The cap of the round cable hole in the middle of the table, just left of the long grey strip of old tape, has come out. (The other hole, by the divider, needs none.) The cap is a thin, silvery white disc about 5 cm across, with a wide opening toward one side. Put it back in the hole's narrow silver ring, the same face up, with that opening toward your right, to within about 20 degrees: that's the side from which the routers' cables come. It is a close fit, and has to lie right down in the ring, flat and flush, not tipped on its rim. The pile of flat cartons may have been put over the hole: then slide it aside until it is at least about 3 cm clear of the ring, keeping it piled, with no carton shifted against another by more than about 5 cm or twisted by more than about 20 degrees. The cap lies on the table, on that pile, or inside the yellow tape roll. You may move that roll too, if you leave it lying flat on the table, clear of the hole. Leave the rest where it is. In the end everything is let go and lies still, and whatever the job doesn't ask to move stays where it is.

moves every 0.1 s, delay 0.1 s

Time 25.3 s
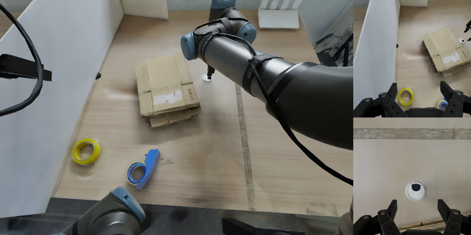C564 R532651388500600500496500400084 L418566309503587548600502491088

R500486500
hold
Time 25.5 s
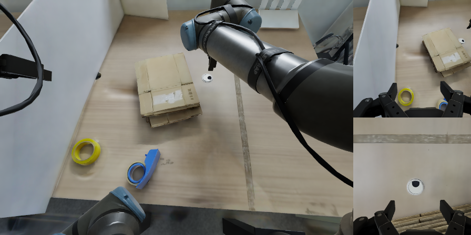C564 R532644388500600500496500400087 L418566309503587548600502491088

hold
R500505500500498500500
R500516500500490500500
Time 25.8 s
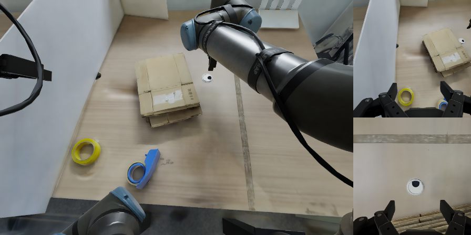C564 R532644388500600500496500400087 L418566309503587548600502491088

R500530501500481500500
R500542500499474500500
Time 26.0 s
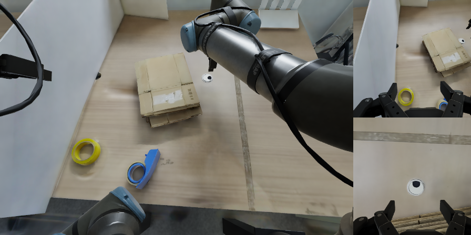C564 R532647388500600500503500400087 L418566309503587548600502491088

R501544499500473500500
R501540498500476500500
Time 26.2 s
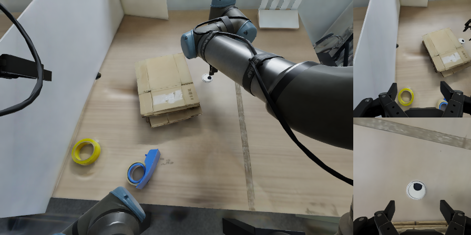C564 R532654389500600500520500402087 L418566309503587548600502491088

R501528498500484499500
R500514499499492499500
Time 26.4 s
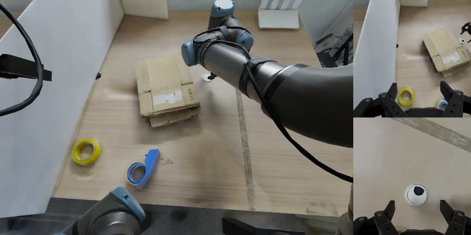C564 R532661388500600500534500406087 L418566309503587548600502491088

R501505499
R500503499
